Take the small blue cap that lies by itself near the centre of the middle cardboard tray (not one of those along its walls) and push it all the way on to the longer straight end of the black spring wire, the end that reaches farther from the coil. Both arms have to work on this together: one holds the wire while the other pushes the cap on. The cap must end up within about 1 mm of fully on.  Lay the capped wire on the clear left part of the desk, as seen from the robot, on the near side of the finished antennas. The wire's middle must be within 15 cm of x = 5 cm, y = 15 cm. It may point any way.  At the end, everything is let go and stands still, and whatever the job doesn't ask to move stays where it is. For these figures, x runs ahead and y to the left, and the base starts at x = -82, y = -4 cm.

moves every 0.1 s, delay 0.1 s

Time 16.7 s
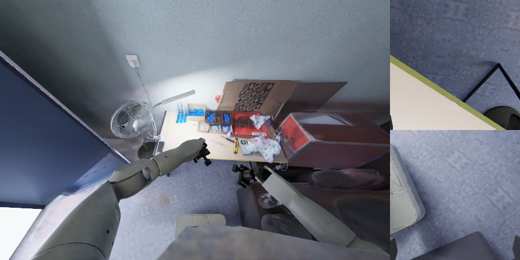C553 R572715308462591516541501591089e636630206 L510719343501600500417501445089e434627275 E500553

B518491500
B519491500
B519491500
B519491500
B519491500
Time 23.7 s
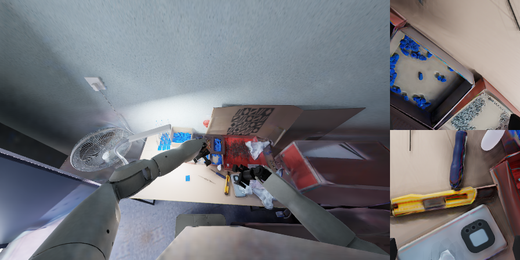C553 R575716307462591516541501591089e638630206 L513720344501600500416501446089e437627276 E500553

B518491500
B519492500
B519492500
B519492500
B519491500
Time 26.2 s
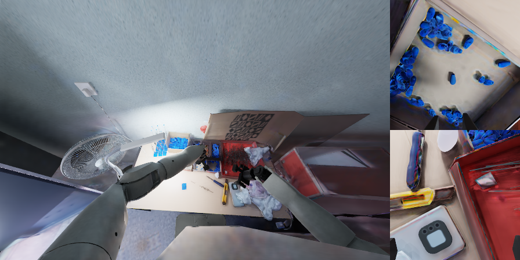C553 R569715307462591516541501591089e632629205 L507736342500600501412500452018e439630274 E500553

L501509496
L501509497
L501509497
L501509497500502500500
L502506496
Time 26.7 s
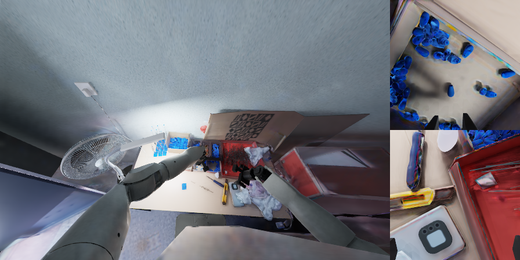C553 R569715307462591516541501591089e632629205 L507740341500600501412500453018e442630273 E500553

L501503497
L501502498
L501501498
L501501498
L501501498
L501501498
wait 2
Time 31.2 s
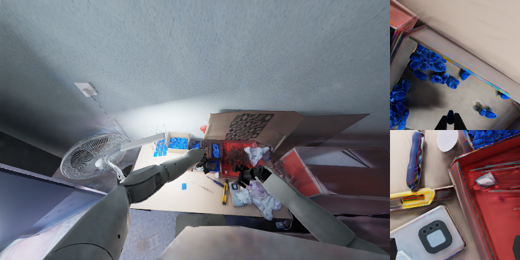C553 R569715307462591516541501591089e632629205 L508740338501600500411501455006e439631271 E500553

L482472500510493494495
L474478496513491492495
L468486492514491492495
L466490489514491492495
L469488489514491491495
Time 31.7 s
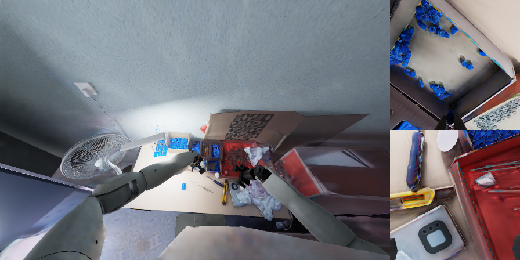C553 R569715307462591516541501591089e632629205 L496729336513596524421525445006e415629260 E500553

L471486491515490491495
L471485493515490491495
L472486491514491491495
L471487490514491492495
R496499498 L470487490515490492495
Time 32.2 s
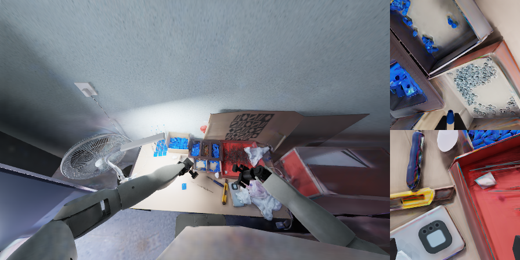C553 R569715307462591516541501591089e632629205 L484722333521584549435550443006e398627245 E500553

R491498496501499501500 L472487489514490491495
R479496491501497502500 L475489489512492492495
R468495486501496502500 L477491490511492493495
R468496484500496503500 L482492494509494495495
R468496484500497503500 L485492494508495495495
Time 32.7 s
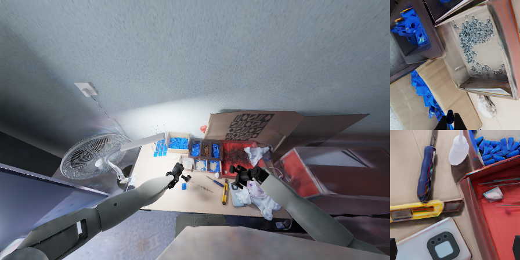C553 R562713305460590516538500593089e631630204 L471716329522567571452571449006e388625229 E500553

R468495485501497502500 L486490496509494494495
R465494484501496502500 L485489496510493494495
R472495487500497502500 L489495495506496496495
R474496488500497502500 L490496494505496496495
R472495488501497502500 L487490498508495495495
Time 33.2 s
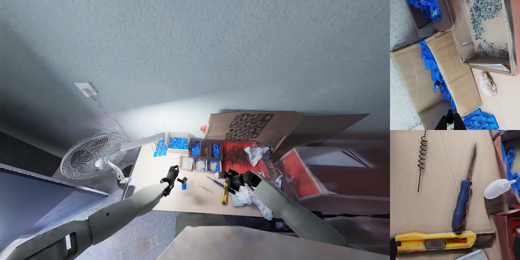C553 R547711298456589514532501595089e627633202 L464713326521554581463581455006e385624220 E500553

R465494486501496503500 L483488498510494494495
R472495489501497502500 L488495496506496496495
R472499494500498502500 L488496494506495496495
R469501499501498501500 L485490496509493494495
R465502501 L484490496510493494495
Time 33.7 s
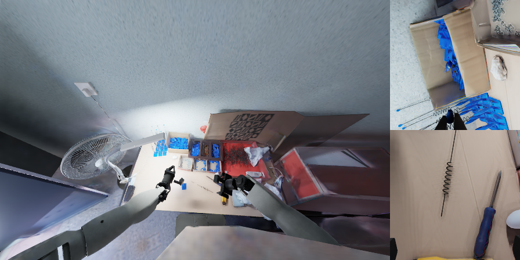C553 R534710292453588512527501596089e623635201 L457708325518539590474590466006e384624213 E500553

R471501504501499502500 L481492492511493493495
R482501506 L479490491512492492495
R493502505 L487495492507494494495
R499501504 L490497493506495495495
R500500502 L490492497508495494495
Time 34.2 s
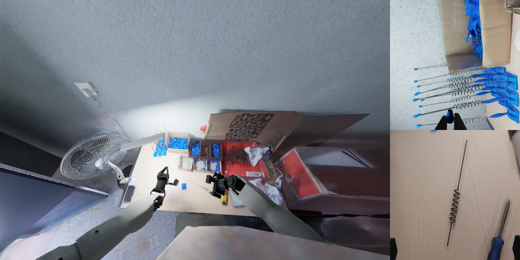C553 R524711292451587512526501597089e617640204 L447704321509520598489597481006e386625203 E500553

L489491499508495495495
L491495497506496496495
Re495502497 L493496497505497496495
Re495502497 L495495499504497497495
L496495500504497497495
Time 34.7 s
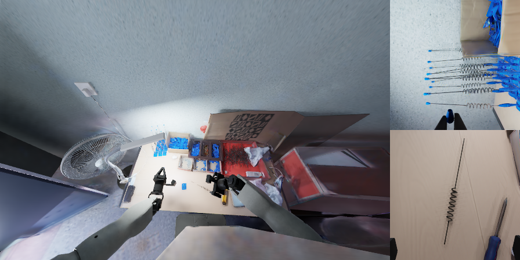C553 R524711294452587513526500597089e617640204 L441701320504510599496599490006e388627199 E500553

R499501497 L495494501504497497495e511507488
R499501497 L495495501504498497495e512508486
L498498497503498497495
L502501497
L502498501
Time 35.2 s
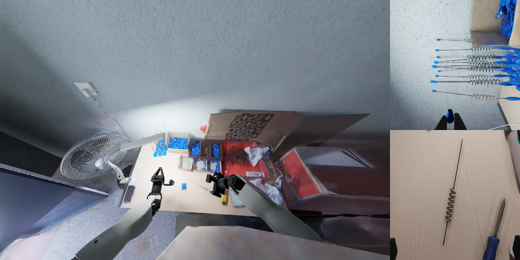C553 R524711293452587513526500597089e616640203 L438699319500505600500600495006e391628194 E500553

L501496504
L501496504
L501496505
L501496505
L501497504
L501497503
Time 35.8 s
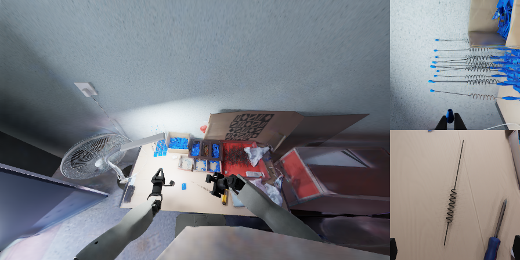C553 R524711293452587513526500597089e616640203 L439700318500504600500600496006e392629194 E500553

hold
hold
hold
R490510504499502498460
R480521507499505497460
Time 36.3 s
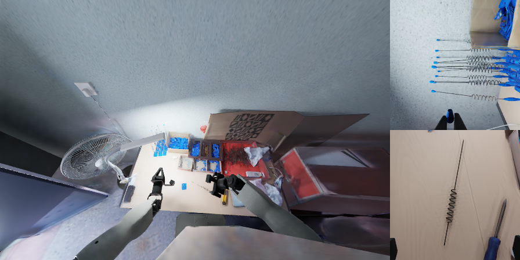C553 R524712293452587513526500596082e614641203 L439699319500504600500600496006e392629194 E500553

R472526508498507497460
R470523510498507498471
R472523512499506497486
R475523513499506496500
R477526510499505497500
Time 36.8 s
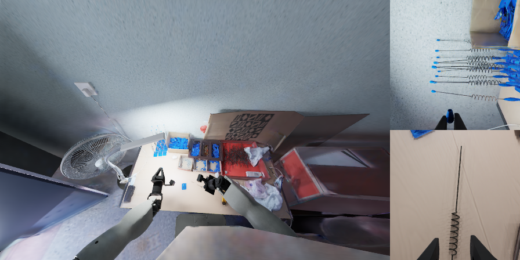C553 R512725296459590514536501593024e599647205 L439699319500504600500600496006e392629194 E500553

R480528509500505498500e462510502
R484527507500504498500e465508501
R489516504
R493514501
R499516503
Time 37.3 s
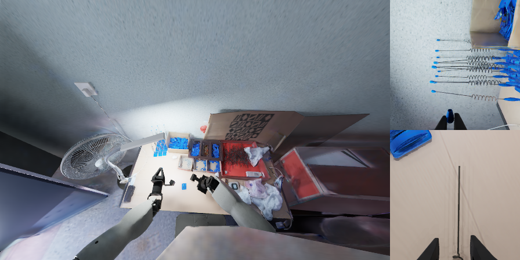C553 R503736299462591516541501591024e584651207 L439699319500504600500600496006e392629194 E500553

R502518503
R501514503
R498508506
R498506506e489502501
R499506506e489501501
